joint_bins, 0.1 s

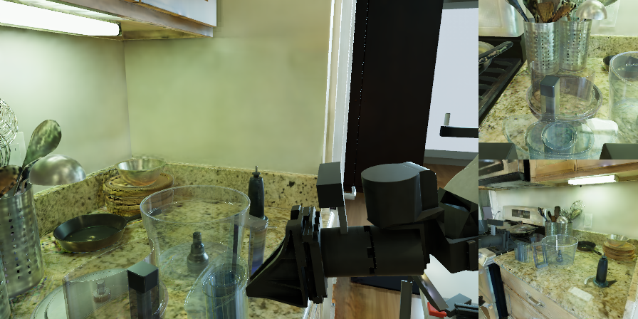R joints 30 81 26 44 22 4, 366 142 111, 97 13 -18, 13 -99 1, 18. Camera 233 528 378, 37 -90 -24, -93 -38 0

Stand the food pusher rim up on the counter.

129 132 125 138 130 128 0
